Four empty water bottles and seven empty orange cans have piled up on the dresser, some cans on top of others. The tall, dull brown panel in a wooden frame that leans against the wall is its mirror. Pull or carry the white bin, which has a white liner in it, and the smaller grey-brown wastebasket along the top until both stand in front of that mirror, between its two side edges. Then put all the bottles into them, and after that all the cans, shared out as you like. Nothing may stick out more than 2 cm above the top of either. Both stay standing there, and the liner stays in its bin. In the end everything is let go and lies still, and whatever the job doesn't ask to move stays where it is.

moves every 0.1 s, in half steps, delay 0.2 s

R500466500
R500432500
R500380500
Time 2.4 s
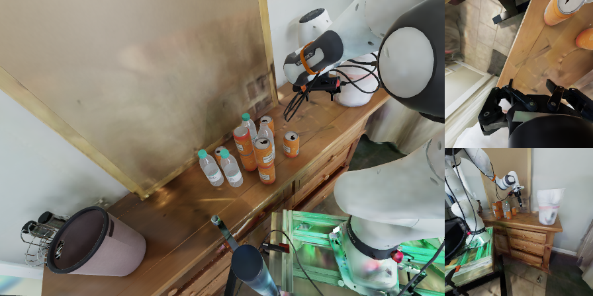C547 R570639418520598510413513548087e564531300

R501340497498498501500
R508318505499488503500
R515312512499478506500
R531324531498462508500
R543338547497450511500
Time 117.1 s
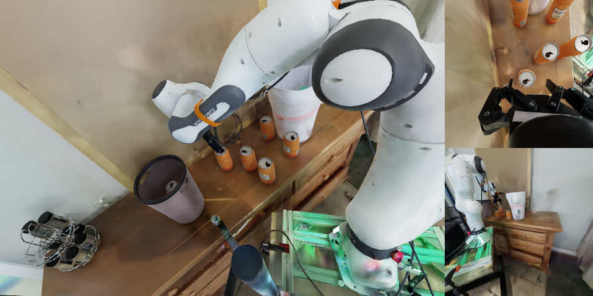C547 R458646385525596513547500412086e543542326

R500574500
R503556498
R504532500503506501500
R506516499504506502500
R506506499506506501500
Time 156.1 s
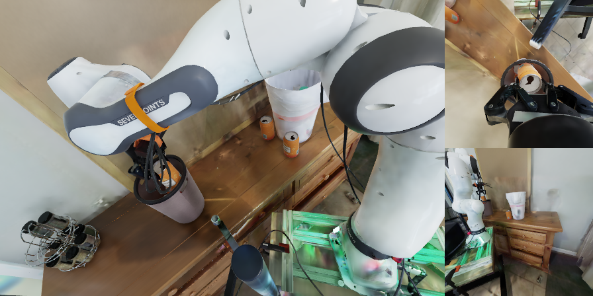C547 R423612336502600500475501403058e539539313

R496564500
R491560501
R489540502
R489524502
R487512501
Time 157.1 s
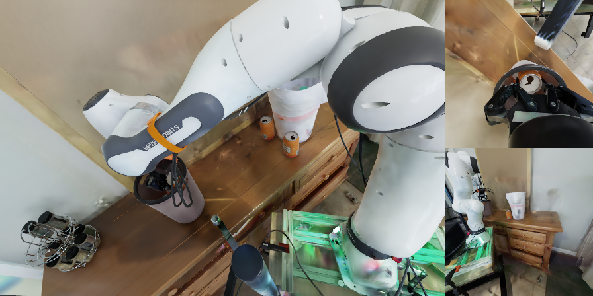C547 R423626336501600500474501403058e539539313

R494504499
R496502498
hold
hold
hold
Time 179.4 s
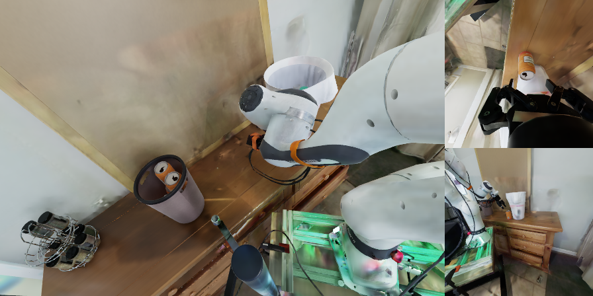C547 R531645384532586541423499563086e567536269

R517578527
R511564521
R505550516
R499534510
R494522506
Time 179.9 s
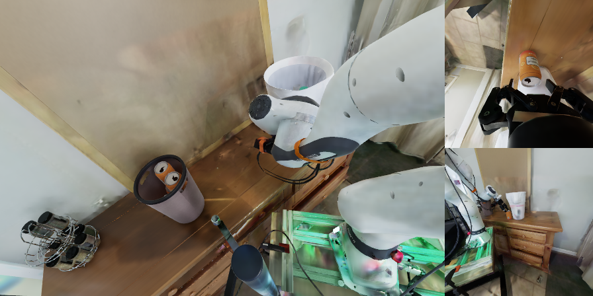C547 R535655388533586540423500564086e562534276

R493514504
R493508504
R493506504498500501460
R493506504498500501460
R493506504498500501460
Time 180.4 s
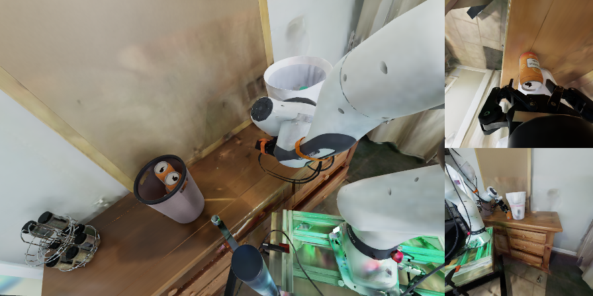C547 R535657388532586539423500564078e561533280

R493506504498500501460
R495504503498500501460
R497504502498500501460
R497504499498500501460
R499504498498500501460
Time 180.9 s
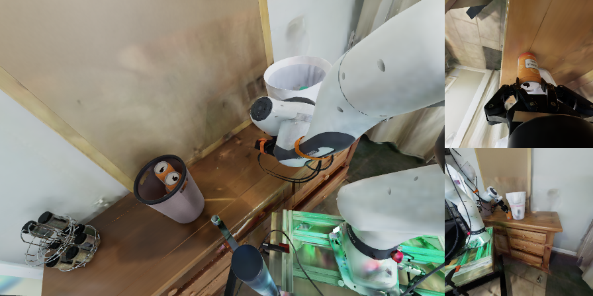C547 R534657389532586539423499563057e561533280

R501504497
R501504497
R502504496
R502504496
R491484477
R481464458
R464436433499496498490
R453410416499490498490
R427382416502462499490
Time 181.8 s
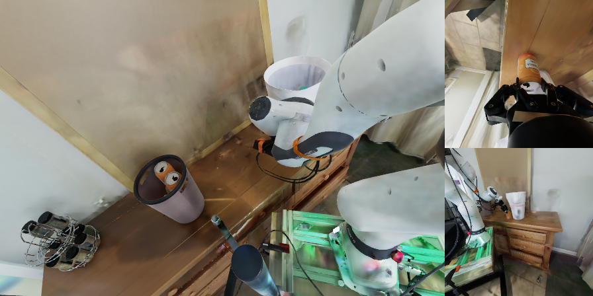C547 R530655385531587538423500564057e565534276

R404366420503438498490
R386362425502416499490
R377364426502402499490e636544435
R372368426498396501490
R369372428497392499490
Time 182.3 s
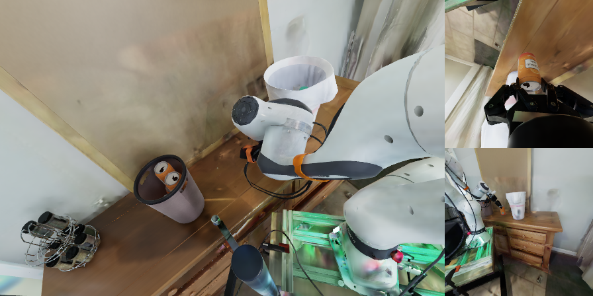C547 R510637374516586549405500532057e577538265

R364376428496390500490
R358378430496390500490
R355378432496388500490
R352380431496388500490
R349382431494386499490
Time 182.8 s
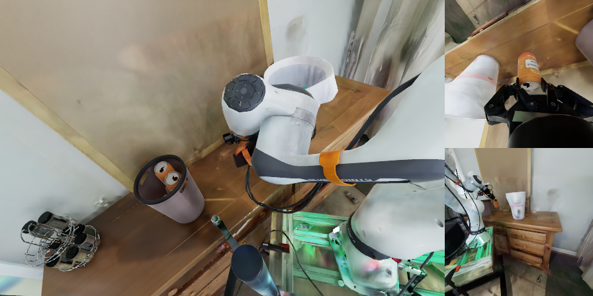C547 R485615363483585549406501466057e593540269

R345384431494386499490
R339390432494384499490
R333394431494382499490
R327412428494382499490
R323428426496380498490
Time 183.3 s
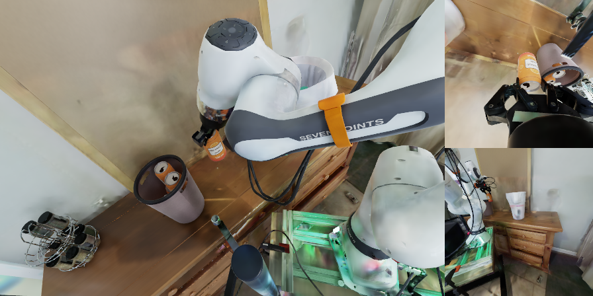C547 R454593351454586524456501410057e591535288

R318454422498380497490
R313472420498380497490
R310490420499382498490
R308500421500384500490
R332498432499400503490
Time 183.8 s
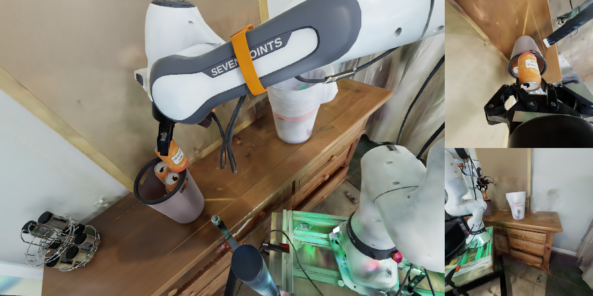C547 R424590338453587487525499403057e567533302

R356494441500416504490
R404480458499442506490
R443466469499464506490
R475456478497478507490
R495448480495484508490
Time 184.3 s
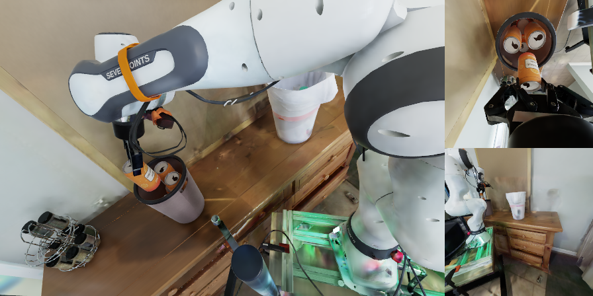C547 R403597332462588472558499419057e542536304

R504450479494486509490
R506454480494488509490
R506464482494492506490
R508476486496494505490
R507488489
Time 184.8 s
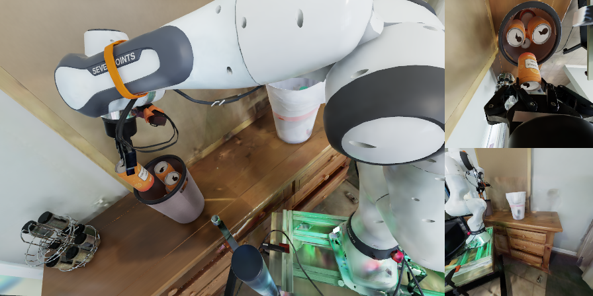C547 R402592331462587469563500422057e538538304

R505498492
R504504495
R502508496
R503508498
R503506498
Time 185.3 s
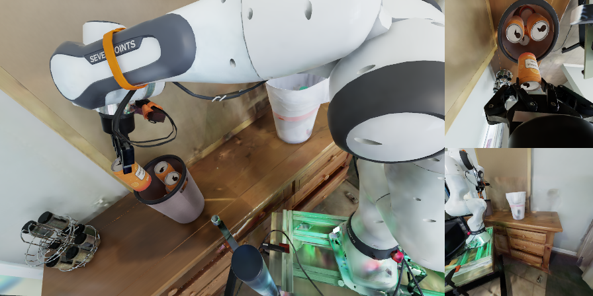C547 R402589330461586468564500423057e539537304

hold
hold
hold
hold
R497498502
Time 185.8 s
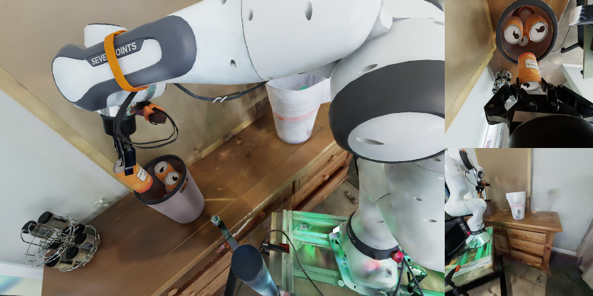C547 R403590329462586467564499423057e540537304

R497500502
R497500502
hold
hold
hold
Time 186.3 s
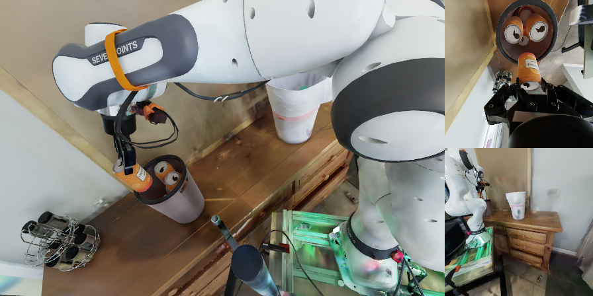C547 R403590329461586468564500423057e540537304

hold
R500536500502496499490
R502570499501492497490
R504610500501488497490
R503634498500484500490
R499630498500486500490
R496618500498488501490
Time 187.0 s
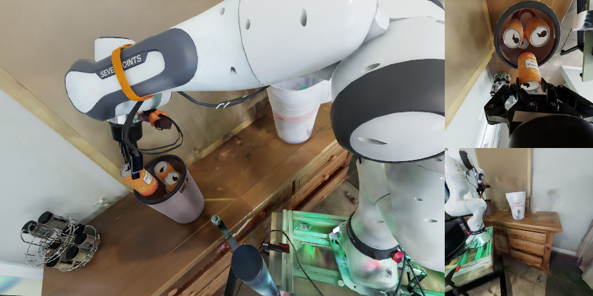C547 R404604329464587466568500427057e539537304

R492594502498492501490
R489578505
R487566506
R485560507
R487542506
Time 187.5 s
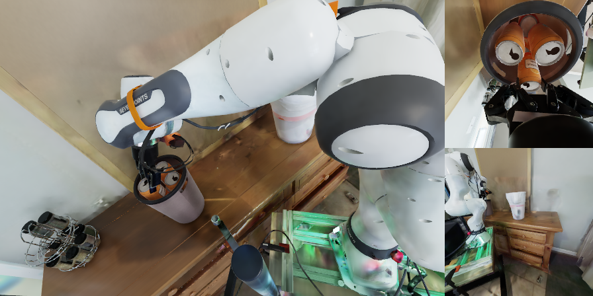C547 R404621329465587465571500429057e535539304

R489524505
R489510505
R490502504
R490500504
R490500504
